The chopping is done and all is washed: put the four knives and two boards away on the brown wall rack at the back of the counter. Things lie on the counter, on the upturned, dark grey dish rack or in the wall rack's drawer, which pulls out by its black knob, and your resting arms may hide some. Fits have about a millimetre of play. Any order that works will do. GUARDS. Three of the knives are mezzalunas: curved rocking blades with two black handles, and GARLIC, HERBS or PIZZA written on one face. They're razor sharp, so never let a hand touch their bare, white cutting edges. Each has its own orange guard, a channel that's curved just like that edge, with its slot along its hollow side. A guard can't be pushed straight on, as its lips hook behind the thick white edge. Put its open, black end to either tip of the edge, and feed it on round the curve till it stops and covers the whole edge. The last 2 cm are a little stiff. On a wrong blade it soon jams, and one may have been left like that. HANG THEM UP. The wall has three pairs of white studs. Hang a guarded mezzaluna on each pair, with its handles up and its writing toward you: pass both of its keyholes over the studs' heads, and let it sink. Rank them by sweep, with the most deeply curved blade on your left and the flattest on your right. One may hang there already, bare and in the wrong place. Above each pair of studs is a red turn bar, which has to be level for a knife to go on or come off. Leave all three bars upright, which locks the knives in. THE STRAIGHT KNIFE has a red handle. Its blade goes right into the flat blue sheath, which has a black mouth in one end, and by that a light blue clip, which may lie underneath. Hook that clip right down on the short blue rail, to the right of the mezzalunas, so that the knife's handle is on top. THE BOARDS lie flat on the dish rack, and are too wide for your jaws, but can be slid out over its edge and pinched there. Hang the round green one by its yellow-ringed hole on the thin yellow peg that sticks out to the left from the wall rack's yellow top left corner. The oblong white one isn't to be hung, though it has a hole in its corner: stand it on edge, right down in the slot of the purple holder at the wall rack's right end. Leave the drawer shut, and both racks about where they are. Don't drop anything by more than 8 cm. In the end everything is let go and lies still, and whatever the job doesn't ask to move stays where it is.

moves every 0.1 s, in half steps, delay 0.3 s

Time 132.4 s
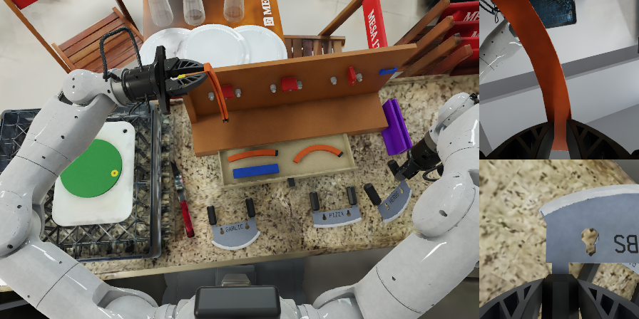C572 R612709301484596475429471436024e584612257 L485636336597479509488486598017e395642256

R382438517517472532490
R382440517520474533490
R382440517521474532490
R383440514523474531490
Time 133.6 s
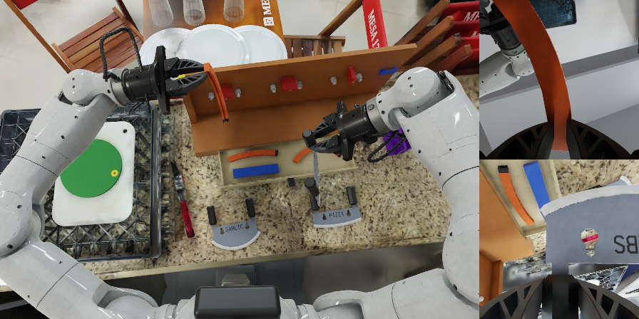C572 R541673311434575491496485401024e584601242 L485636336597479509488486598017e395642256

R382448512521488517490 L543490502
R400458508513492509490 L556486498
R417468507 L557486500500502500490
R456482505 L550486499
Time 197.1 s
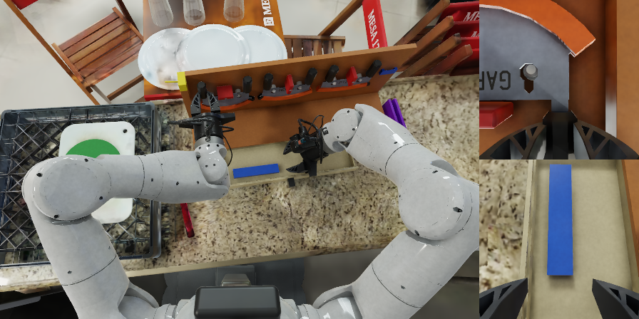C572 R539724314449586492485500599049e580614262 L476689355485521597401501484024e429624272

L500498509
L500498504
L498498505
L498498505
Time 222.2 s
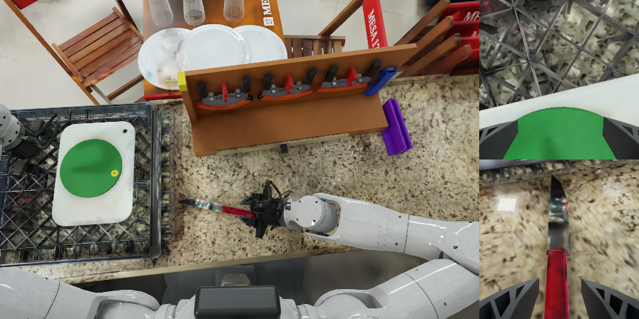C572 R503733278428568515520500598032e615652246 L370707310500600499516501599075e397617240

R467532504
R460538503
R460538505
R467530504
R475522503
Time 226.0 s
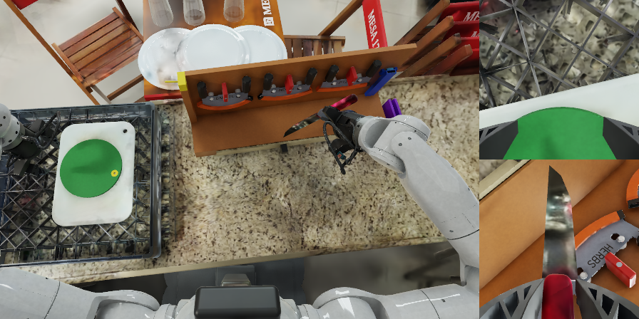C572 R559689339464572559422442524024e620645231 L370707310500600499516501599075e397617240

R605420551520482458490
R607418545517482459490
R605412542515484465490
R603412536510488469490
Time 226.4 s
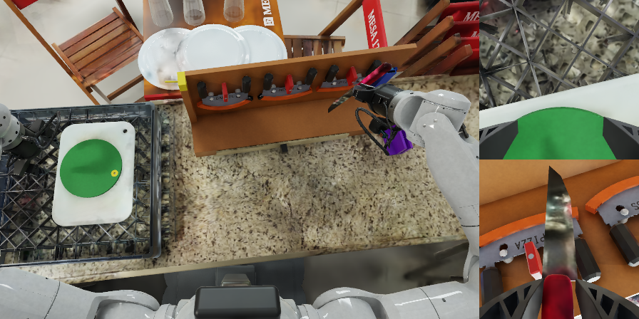C572 R583674354479569569404474497024e619641233 L370707310500600499516501599075e397617240

R581422533505496482490
R561434531499502494490
R533466518e472458521
R514490507e488478503
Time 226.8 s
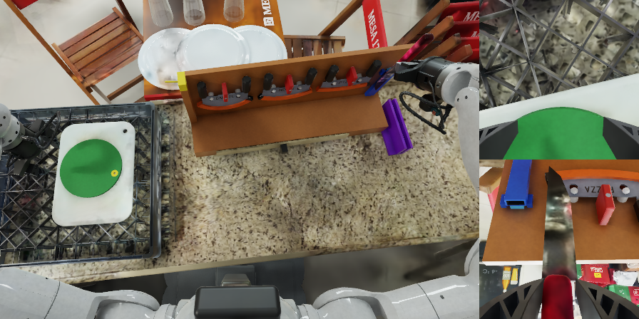C572 R604658362487568572401498484024e616636237 L370707310500600499516501599075e397617240

R504500500
R503496501
R501496502
hold
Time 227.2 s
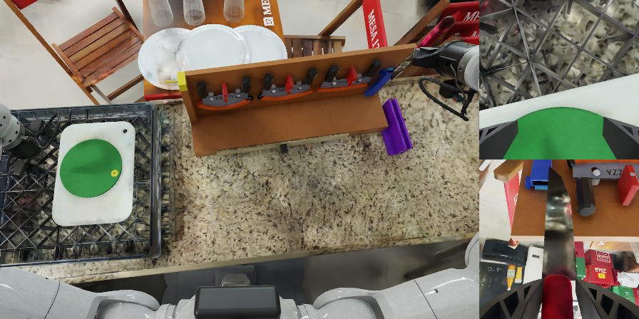C572 R609652365489569572401500485024e611629241 L370707310500600499516501599075e397617240

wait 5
R519498522
R534498546496500502490
R534506541
R525506530
R512514516
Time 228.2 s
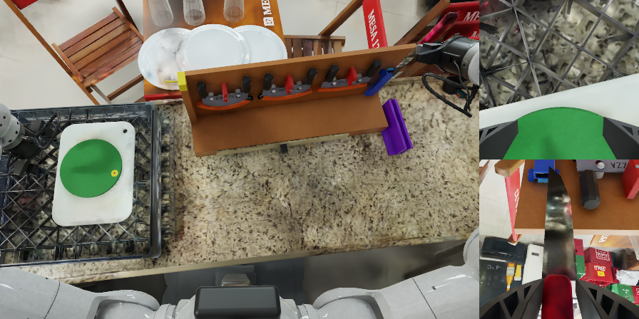C572 R610651367488568572401500484024e610628243 L370707310500600499516501599075e397617240

R503520507e491492504
R501522502e497490497
R504520498
R499516498
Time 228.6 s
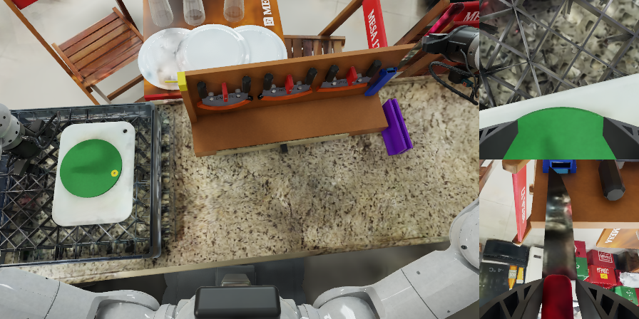C572 R615652373488569571401499485024e603627252 L370707310500600499516501599075e397617240

R497512499
R498512501
R498516501
R498514501
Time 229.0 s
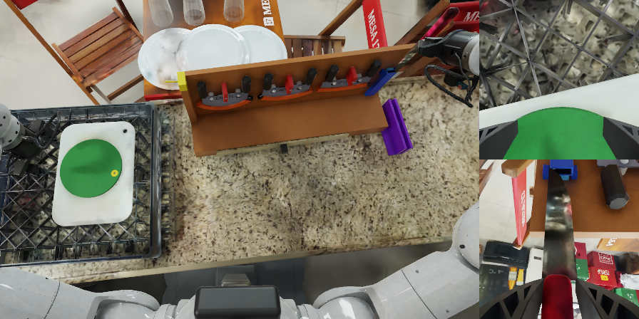C572 R616655373489570571401500485024e603626251 L370707310500600499516501599075e397617240

R500510500e496494500
R499506498e496492500
hold
hold
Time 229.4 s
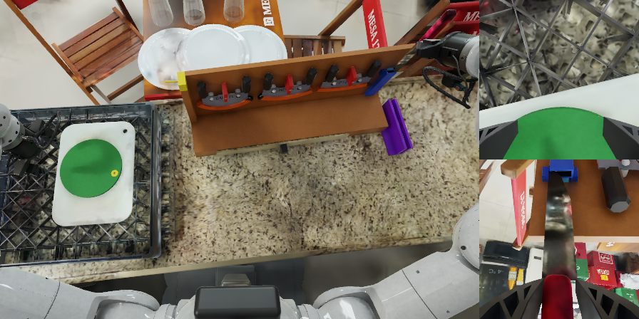C572 R615657374489569571401499485024e603626251 L370707310500600499516501599075e397617240

hold
hold
hold
R500520500
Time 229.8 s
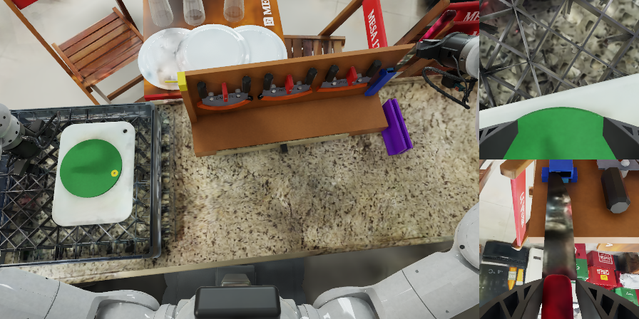C572 R615657374489569571401500485024e603625251 L370707310500600499516501599075e397617240

R499538503
R498560505
R497570503
R497576503
R497576503
R497574503
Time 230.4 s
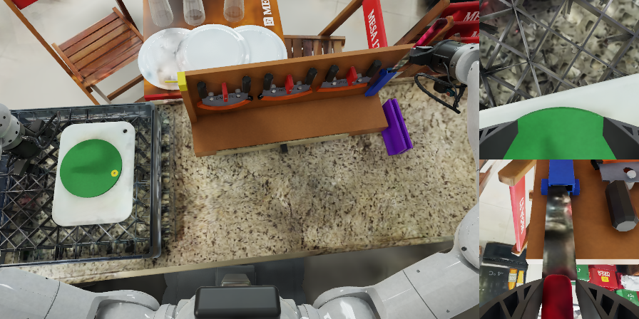C572 R615666374489570571401500485024e605628250 L370707310500600499516501599075e397617240

R497570503
R497560503
R497552503
R497536503
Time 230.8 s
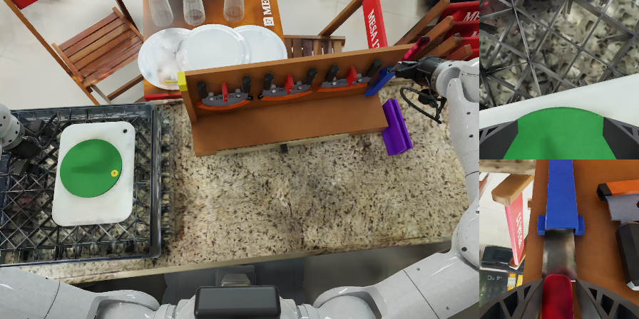C572 R615679375489570571401500485024e607633250 L370707310500600499516501599075e397617240

R498528501
R498512501
R498504501
hold
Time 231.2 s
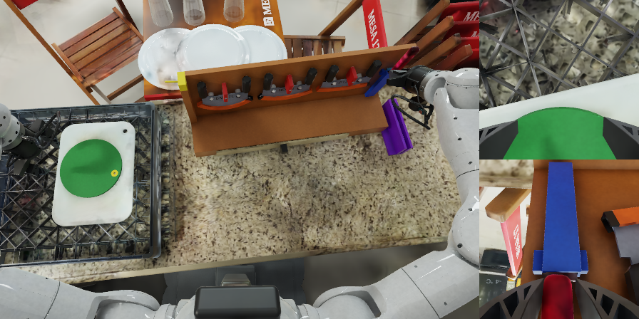C572 R615691376489570571401500485024e608636251 L370707310500600499516501599075e397617240

hold
R498502501500500500516
R498502501500500500516
R500502500500500500514
hold
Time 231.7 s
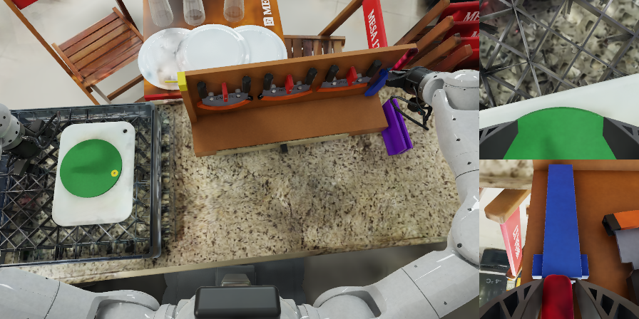C572 R615691376489570571401499485024e608637251 L370707310500600499516501599075e397617240

hold
hold
hold
R501496497
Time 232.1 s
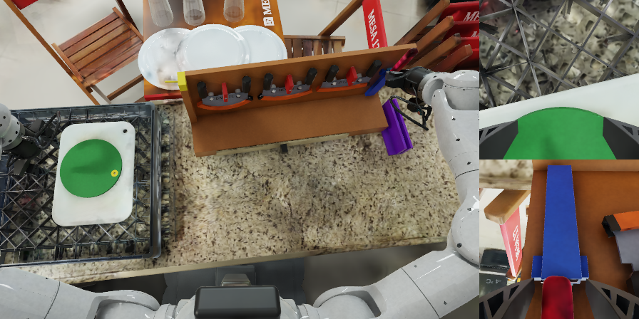C572 R615692376489570571401499485039e609637251 L370707310500600499516501599075e397617240

R501494493
R483480453
R462472414
R422462408
R400460416
R382460426
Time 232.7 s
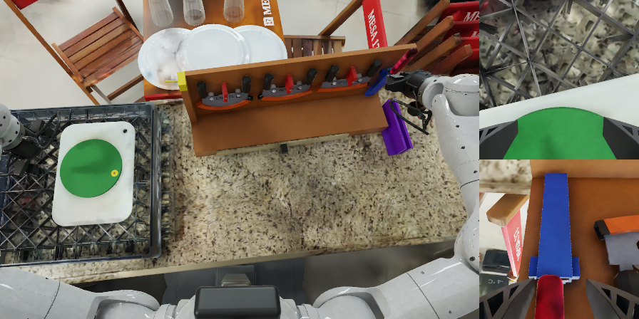C572 R614690372490570571401500486039e611636247 L370707310500600499516501599075e397617240

R379462434
R377470438
R376476441
R373482444502494499500
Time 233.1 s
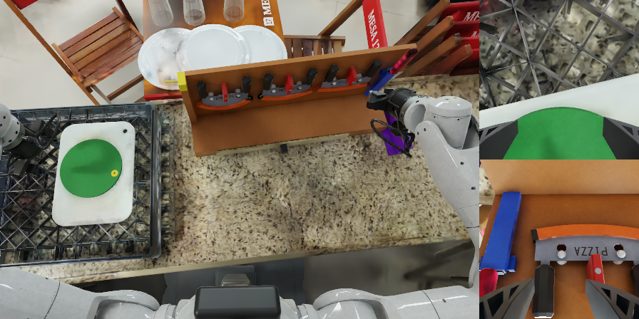C572 R597683355490570571401500486039e619640230 L370707310500600499516501599075e397617240

R372486447503490497500
R373494449507482492500
R372498451511474491500
R372508451514466487500
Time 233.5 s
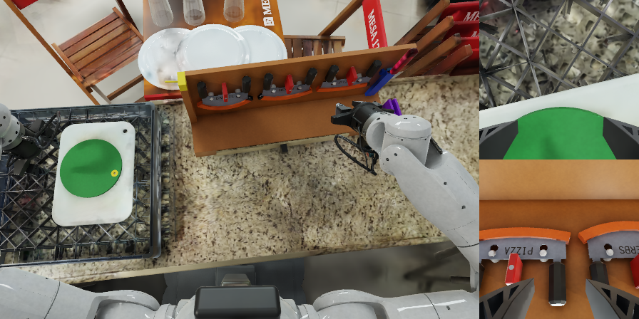C572 R568679341488570571401499485039e619638228 L370707310500600499516501599075e397617240

R373514453517460484500
R370522452522454481500
R371524454528452479500
R373534453529450476500
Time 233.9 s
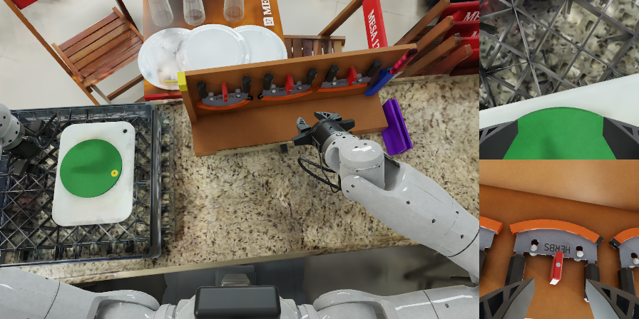C572 R542678332479564574406508466039e616632232 L370707310500600499516501599075e397617240

R373538455534448473500e458484568
R374544457538448473500e445490582
R374548457543448474500
R377554458548450471500
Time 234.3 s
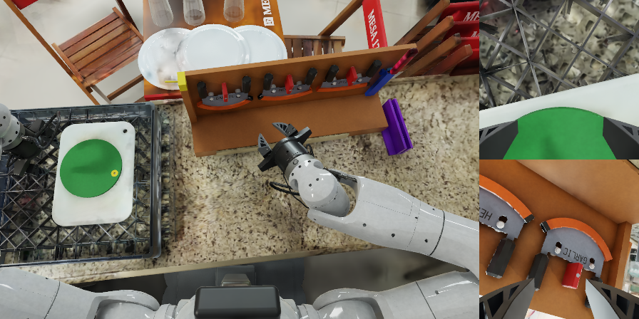C572 R516683323462551577426534441039e609626242 L370707310500600499516501599075e397617240

R380562459550452470500
R380566465554456473500
R381568467556460474500
R384574468558464473500
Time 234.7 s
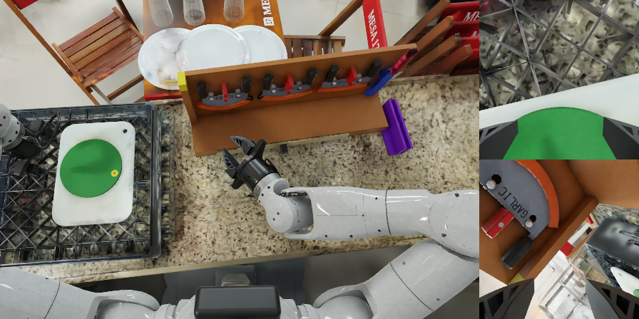C572 R489690316442533574460568439039e592625261 L370707310500600499516501599075e397617240

R383574470562468476500
R384576477559474480500
R384576478554478484500
R405560489535486490500
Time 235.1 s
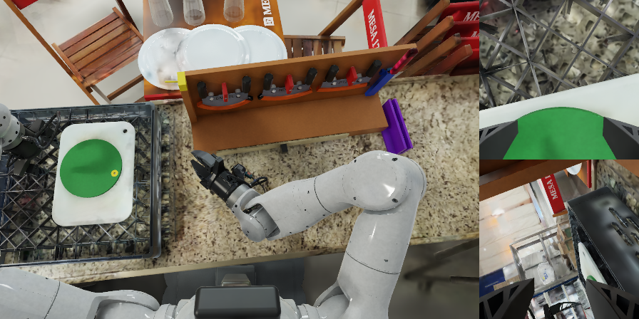C572 R465702310426513566488594468039e563633278 L370707310500600499516501599075e397617240

R422546498515492495500
R458522504508498498500
R487506501e498516501
Re508506503
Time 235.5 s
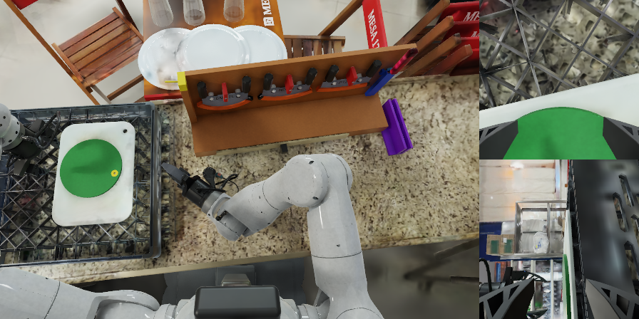C572 R444716306419501559499600498039e540648282 L370707310500600499516501599075e397617240

hold
hold
hold
L500520500
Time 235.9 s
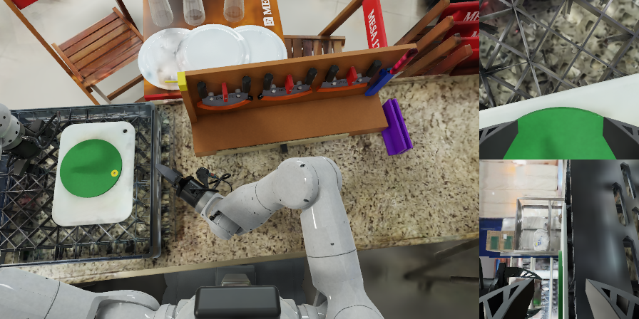C572 R441718307419500558500600500039e537652282 L370707310500600499516501599075e397617240

L499542503
L499550498
L501546497
L501534497
L501524497
